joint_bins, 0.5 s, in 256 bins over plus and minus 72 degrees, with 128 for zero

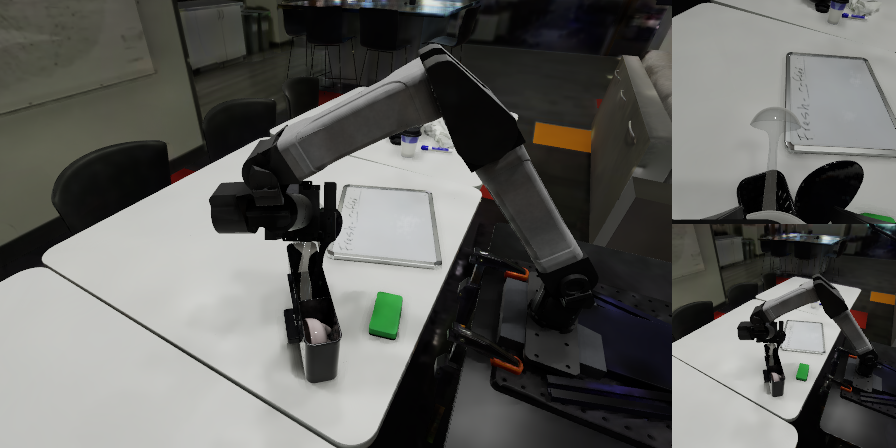R joints 20 129 100 -67 57 93, 427 26 181, 23 -81 -54, -95 -31 7, 73. Camera 152 490 591, 34 -74 -58, -90 -43 1

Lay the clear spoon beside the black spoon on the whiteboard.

128 128 128 128 128 128 253
